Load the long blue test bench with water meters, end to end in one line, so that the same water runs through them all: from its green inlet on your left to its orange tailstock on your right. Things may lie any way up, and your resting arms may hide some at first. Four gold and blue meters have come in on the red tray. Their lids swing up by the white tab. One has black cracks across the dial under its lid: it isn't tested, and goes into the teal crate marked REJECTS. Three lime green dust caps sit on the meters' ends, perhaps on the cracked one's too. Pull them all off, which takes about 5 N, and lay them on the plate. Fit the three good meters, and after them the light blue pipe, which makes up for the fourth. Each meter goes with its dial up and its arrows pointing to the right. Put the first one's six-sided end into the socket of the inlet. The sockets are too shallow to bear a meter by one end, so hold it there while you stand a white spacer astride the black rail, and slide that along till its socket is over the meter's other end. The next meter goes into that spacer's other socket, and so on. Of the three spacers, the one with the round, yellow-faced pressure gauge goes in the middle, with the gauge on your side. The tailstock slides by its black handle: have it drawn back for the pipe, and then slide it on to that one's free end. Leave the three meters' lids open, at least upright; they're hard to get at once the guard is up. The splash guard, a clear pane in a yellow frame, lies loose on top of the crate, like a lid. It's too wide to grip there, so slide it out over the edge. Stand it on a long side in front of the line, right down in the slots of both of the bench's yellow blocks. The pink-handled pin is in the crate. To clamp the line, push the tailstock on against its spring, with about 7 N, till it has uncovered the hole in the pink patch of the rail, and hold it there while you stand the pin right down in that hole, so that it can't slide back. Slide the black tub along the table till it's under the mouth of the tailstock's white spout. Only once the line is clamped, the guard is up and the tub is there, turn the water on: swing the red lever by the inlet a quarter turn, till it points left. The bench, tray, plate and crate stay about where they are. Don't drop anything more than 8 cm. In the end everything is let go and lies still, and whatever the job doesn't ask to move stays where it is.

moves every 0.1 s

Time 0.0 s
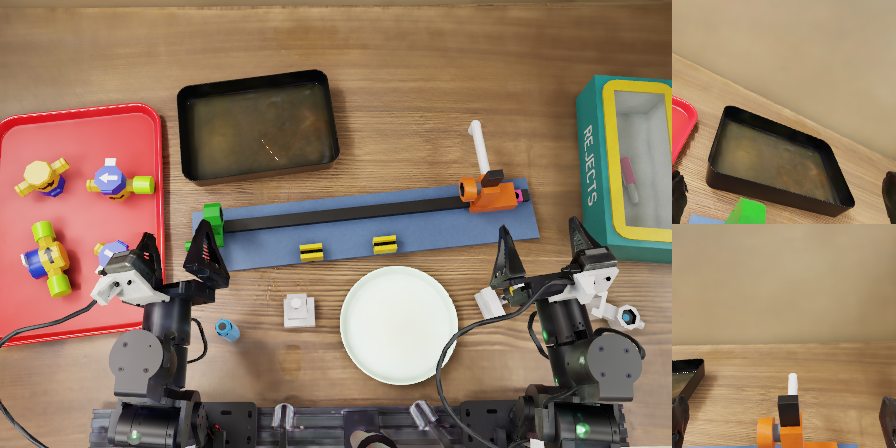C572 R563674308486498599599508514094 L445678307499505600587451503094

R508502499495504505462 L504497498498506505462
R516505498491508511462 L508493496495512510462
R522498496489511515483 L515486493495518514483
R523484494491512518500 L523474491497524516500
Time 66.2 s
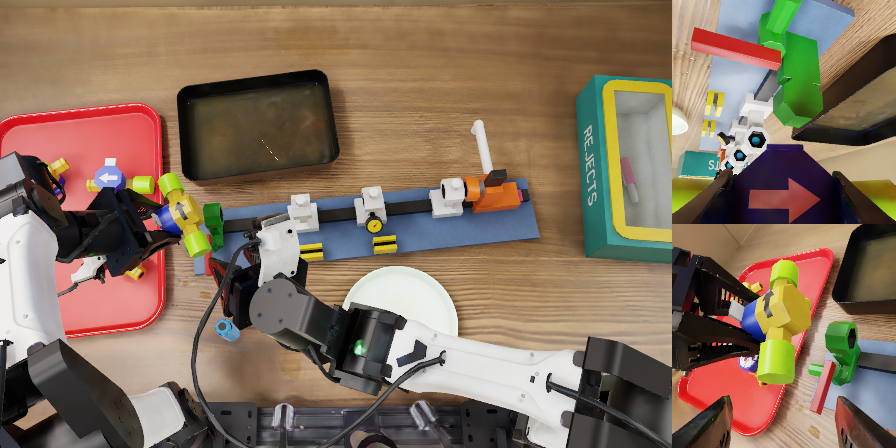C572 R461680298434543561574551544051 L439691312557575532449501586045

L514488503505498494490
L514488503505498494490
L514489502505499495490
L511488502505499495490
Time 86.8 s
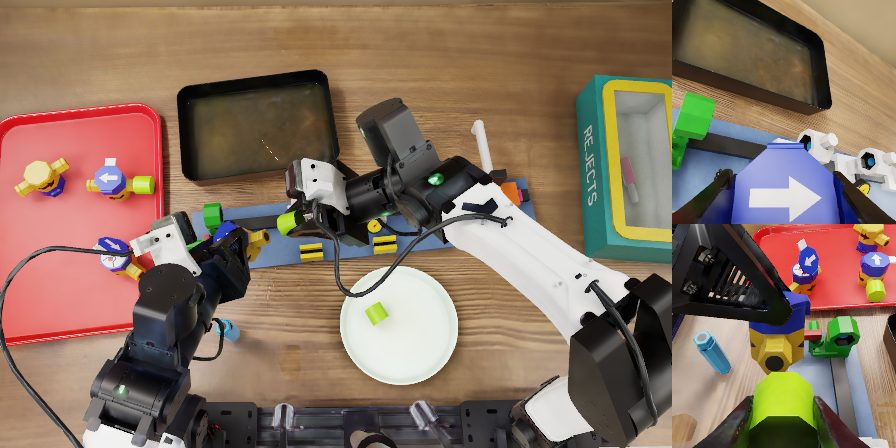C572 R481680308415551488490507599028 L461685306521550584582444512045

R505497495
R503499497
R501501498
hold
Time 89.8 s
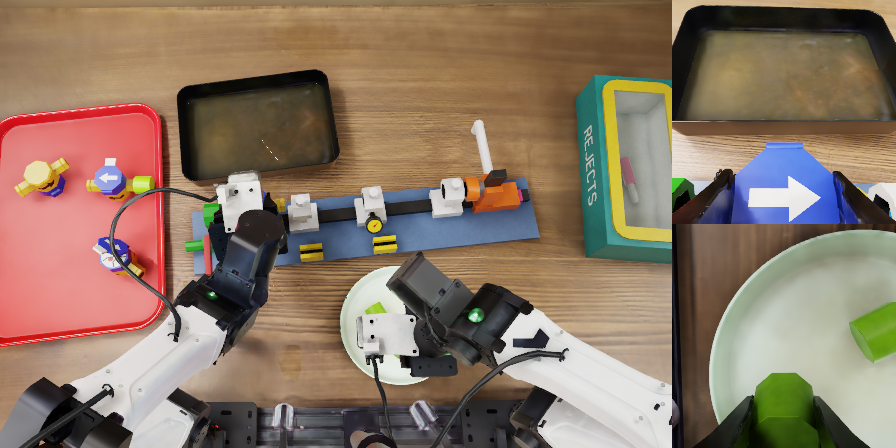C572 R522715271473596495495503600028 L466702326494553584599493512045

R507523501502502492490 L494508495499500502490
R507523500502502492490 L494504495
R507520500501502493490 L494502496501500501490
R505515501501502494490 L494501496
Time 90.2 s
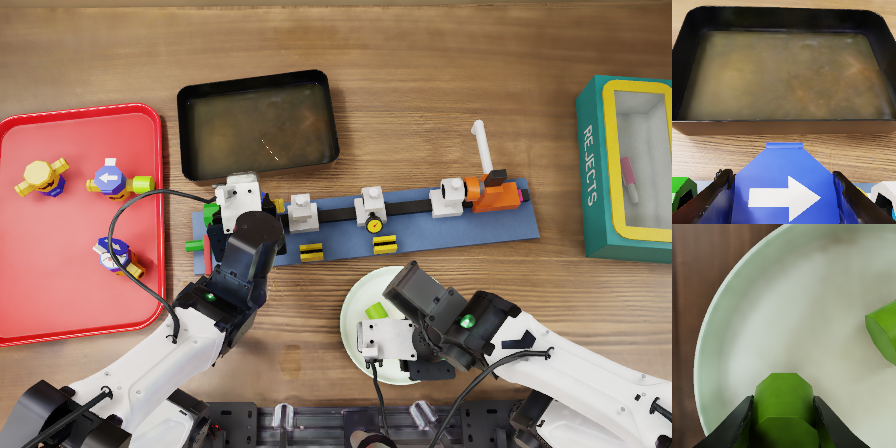C572 R523720271476597496496503600028 L465701326494553585599492512045

R502511504502502497490 L494504496
R498509506502502499490 L494505496
R497508507502502499490 L495506496
R497508507501502499490 L495506496
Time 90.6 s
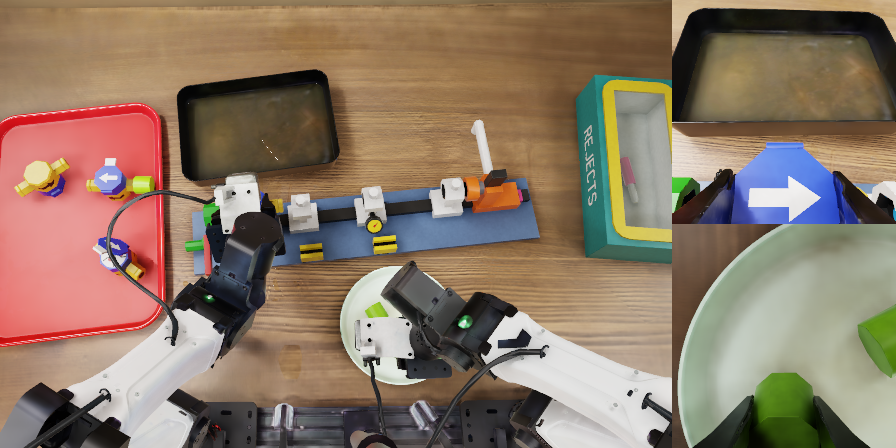C572 R522722272474597499496500600028 L465701326494552585599493512045

R497508507501502500490 L495505496
R499508504 L496504497
R501507502 L498501499
R502506501
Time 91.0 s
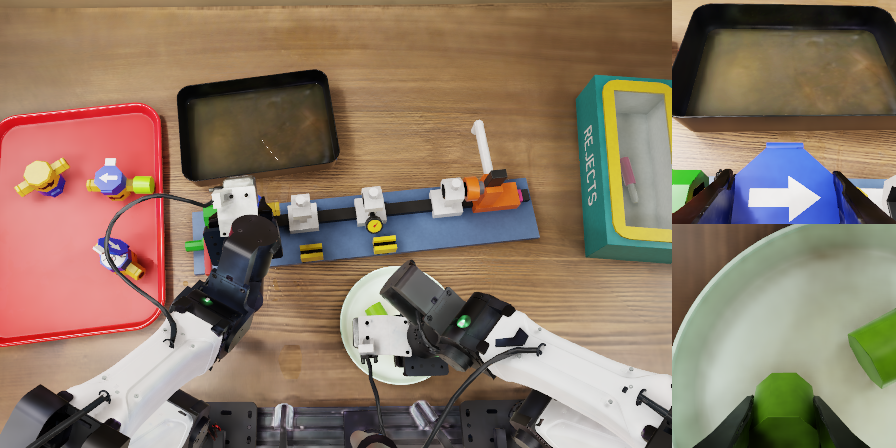C572 R521722273473596500497499600028 L464702325493553585599494512045

R502505501
R502505501
R501505501
R501504501
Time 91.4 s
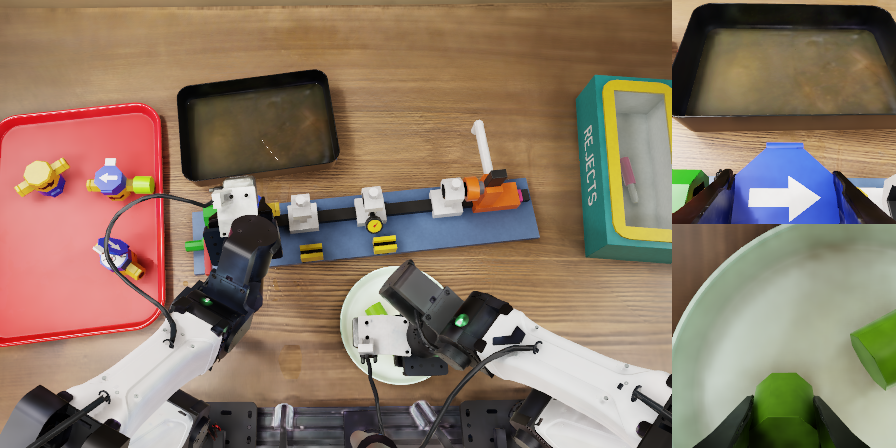C572 R521723273474596499497500600028 L464702325493553585599494512045

R501502501
hold
hold
hold
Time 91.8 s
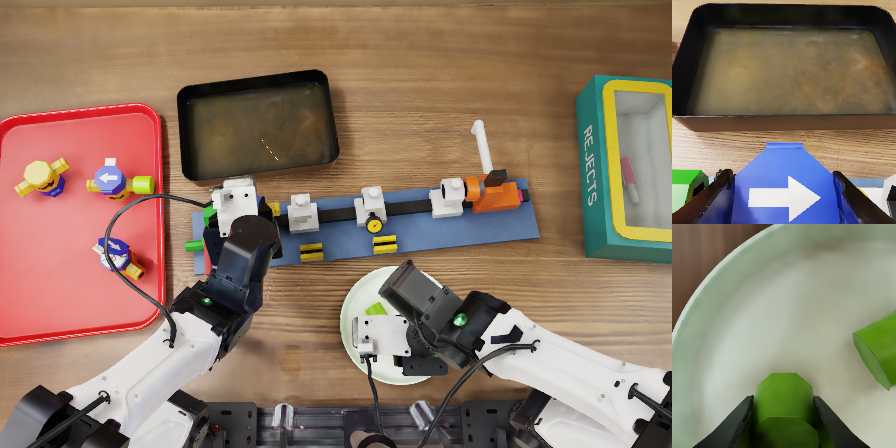C572 R521724273474597499497500600028 L464702325493553585599494512045

hold
R500500501501500499515
R500500501501500500515
R500500501500500500510
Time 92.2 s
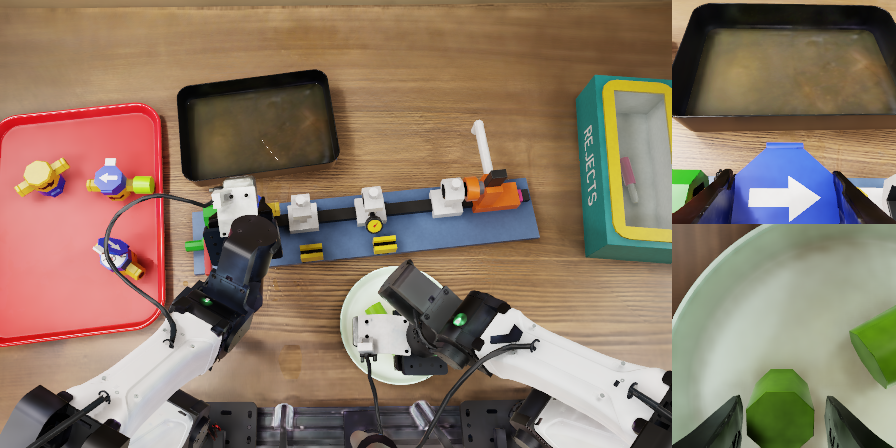C572 R521724273474597500498500600041 L464702325493553585599494512045

hold
hold
hold
R499485504502500502500 L499501499
R498471508503500503500 L497501498
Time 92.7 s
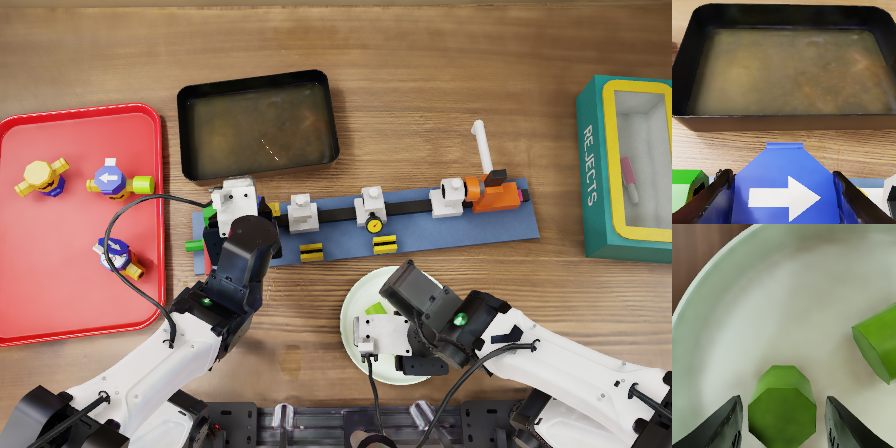C572 R523723273476597498499501600041 L464703325493553585599494512045

R494458514506499506500 L496501498
R489449517506499508500 L497500498501499500490
R493447511503498507500 L496501498
R495457507502498506500 L496502498
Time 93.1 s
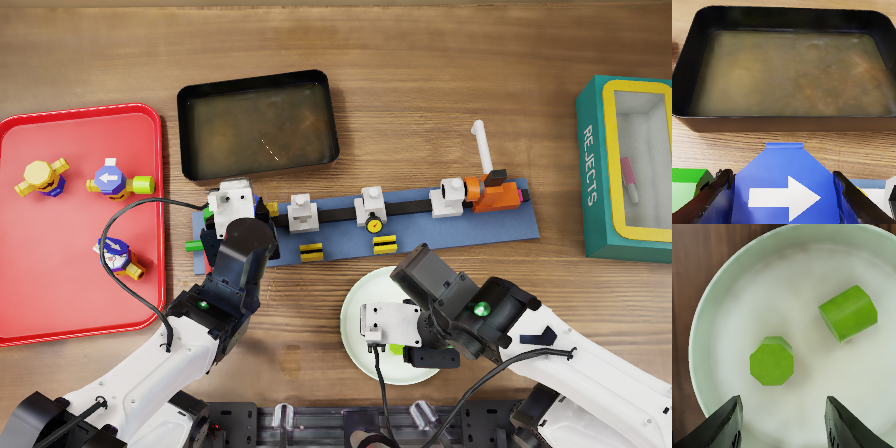C572 R523710275474597500501500600041 L463702324494552586599492512045

R491460516499499505500 L496503498499500503490
R491462524496501503500 L495503498499501505490
R489465527496502502500 L495502498499501506490
R487469529496501502500 L494502498499499502490
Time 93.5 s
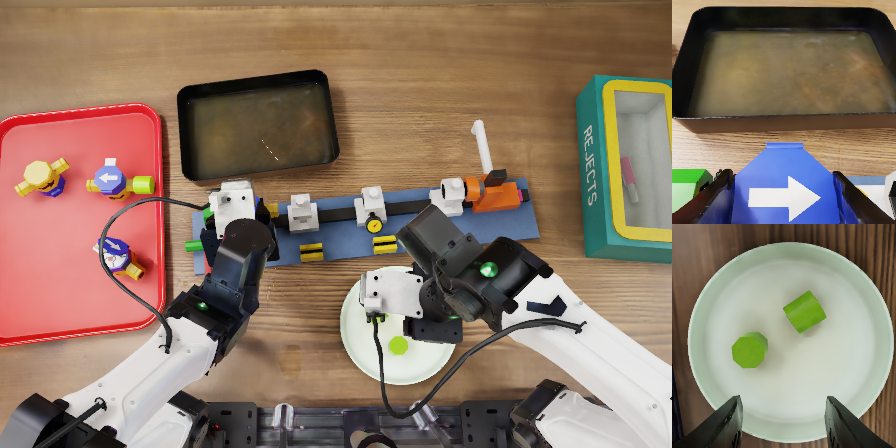C572 R523700282476597497506504600041 L463702324495552586599494510045

R486470531496502503500 L492502499499496498490
R484471535496502503500 L492502499500494495490
R483473537497503503500 L492502498499496499490
R482476538496503503500 L493503498499498503490
